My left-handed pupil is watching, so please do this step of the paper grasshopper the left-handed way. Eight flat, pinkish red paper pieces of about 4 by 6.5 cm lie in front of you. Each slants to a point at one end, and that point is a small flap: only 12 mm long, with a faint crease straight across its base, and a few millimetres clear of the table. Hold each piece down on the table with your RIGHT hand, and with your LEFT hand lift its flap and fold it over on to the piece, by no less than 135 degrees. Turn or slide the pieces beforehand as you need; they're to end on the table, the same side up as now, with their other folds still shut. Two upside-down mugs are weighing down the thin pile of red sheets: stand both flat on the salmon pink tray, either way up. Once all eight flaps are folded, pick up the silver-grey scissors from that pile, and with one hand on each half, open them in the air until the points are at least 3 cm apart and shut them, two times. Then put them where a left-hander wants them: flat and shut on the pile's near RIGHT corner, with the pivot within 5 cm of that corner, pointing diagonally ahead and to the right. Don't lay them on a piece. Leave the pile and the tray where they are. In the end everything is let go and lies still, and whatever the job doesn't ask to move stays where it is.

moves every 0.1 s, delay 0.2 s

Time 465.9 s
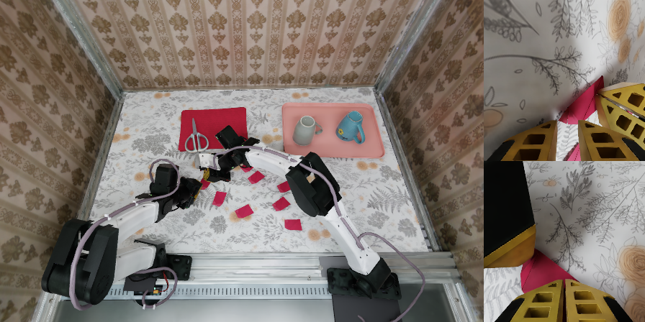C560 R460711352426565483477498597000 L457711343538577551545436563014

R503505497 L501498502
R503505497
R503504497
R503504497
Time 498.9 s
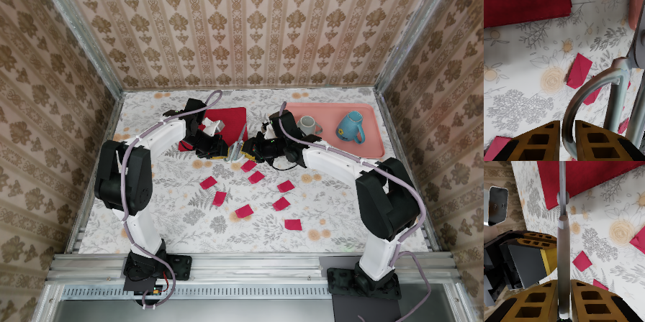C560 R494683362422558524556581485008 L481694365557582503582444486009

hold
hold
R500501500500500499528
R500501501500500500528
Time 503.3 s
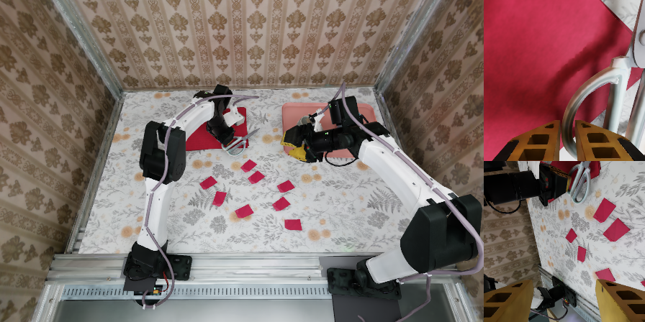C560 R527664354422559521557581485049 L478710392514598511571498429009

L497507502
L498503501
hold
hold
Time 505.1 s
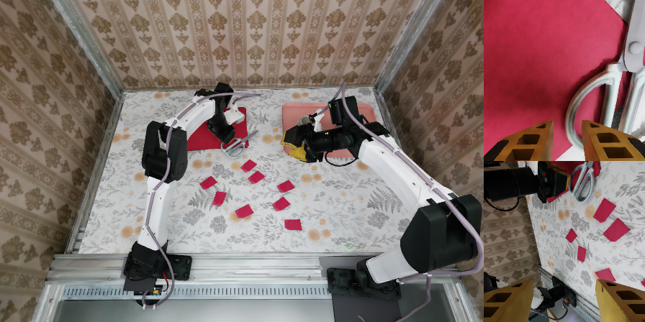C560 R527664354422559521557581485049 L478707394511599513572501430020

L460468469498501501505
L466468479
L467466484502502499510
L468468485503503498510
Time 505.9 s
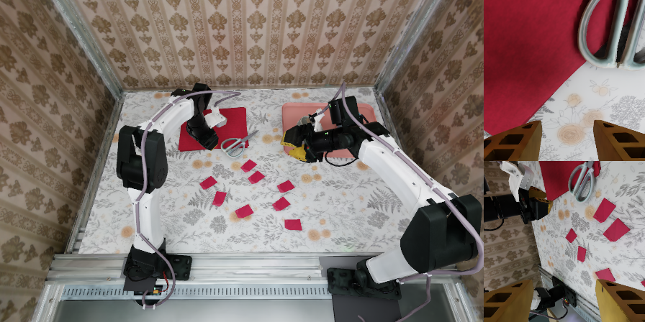C560 R527664354422559521557581485049 L461699381508599507574499432039

L483476489504504497500
L485476491504504497500
L488476494504504497500
L491476496504504496500
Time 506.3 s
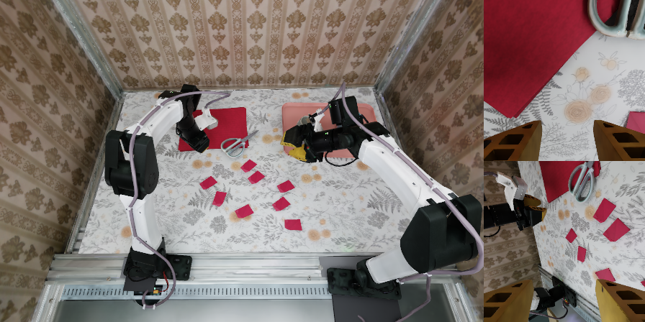C560 R527664354422559521557581485049 L454697378507599508574500432039

L492478495504503496500
L493478494503503496500
L494478494503503496500
L494478495503503496500
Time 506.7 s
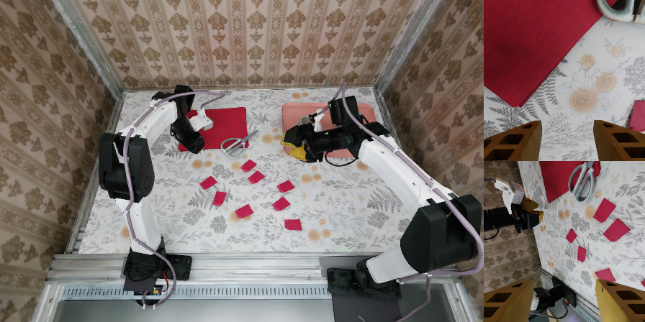C560 R527664354422559522557581485049 L451696376507599508573500432039

L496479494503503496500
L498480495503503496500
L501480496503503496500
L502480498503503496500
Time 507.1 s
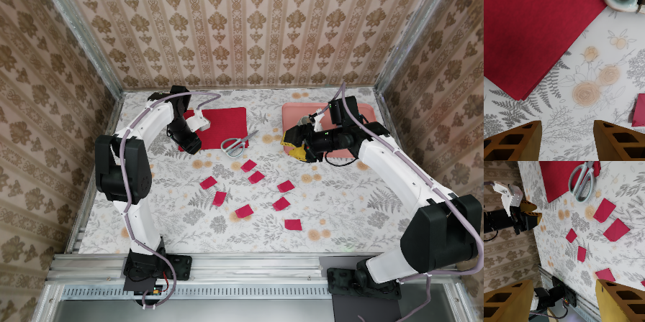C560 R527664354422559522557581485049 L449695375507599509573501432039

L502480498503503496500
L502480498503503496500
L502482499503502496500
L501488499502502497500
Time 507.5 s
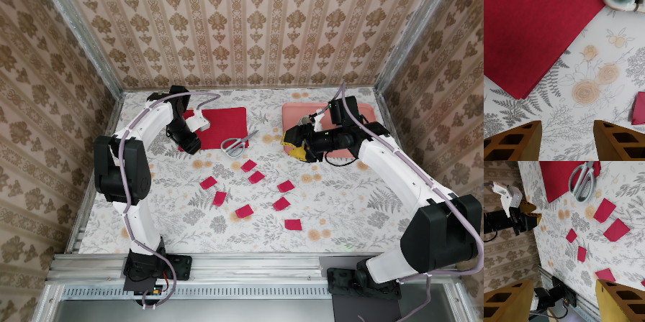C560 R527664354422559522557581485049 L449694375508599510572501431039

L501494498
L501498498
hold
hold
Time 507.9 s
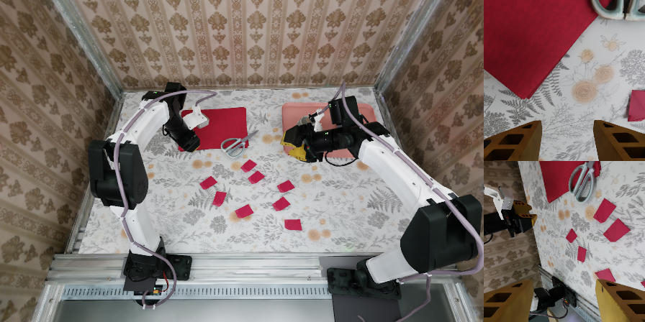C560 R527664354422559522557581485049 L449690375511599513571501430039

hold
hold
hold
hold
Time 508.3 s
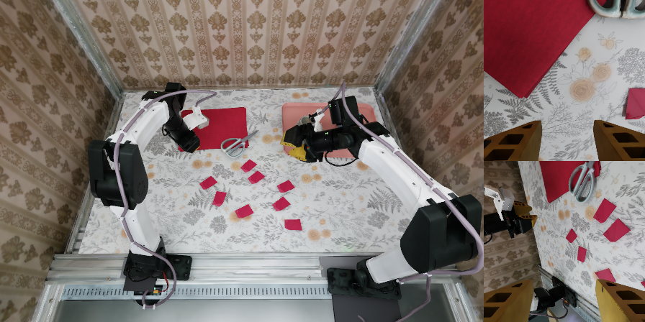C560 R527664354422559522557581485049 L449690375511599512571501429039

hold
hold
hold
hold
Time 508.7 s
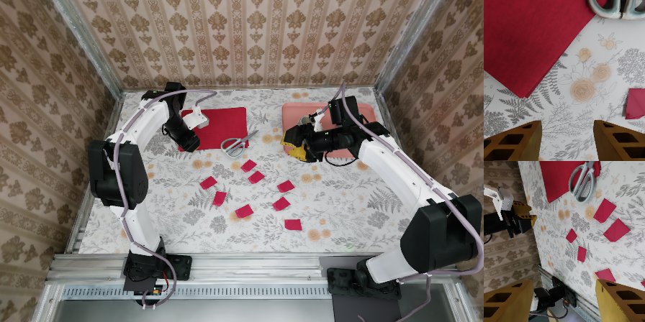C560 R527664354422559522557581485049 L449690375511599512571501429039

hold
hold
hold
hold
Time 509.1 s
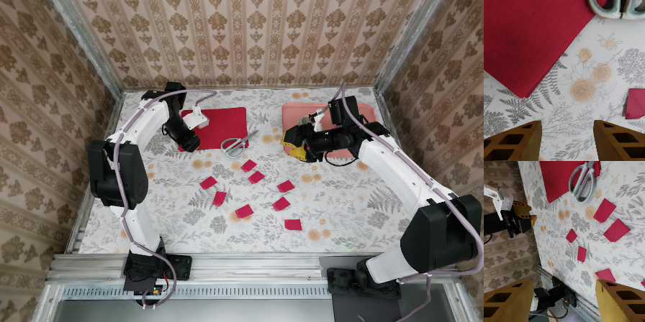C560 R527664354422559522557581485049 L449690375511599512571501429039

hold
hold
hold
hold
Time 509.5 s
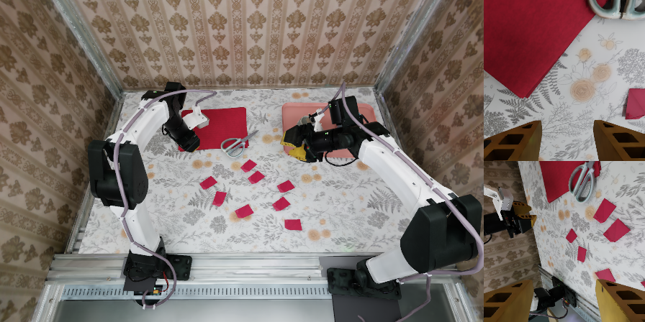C560 R527664354422559522557581485049 L449690375511599512571501429039

done
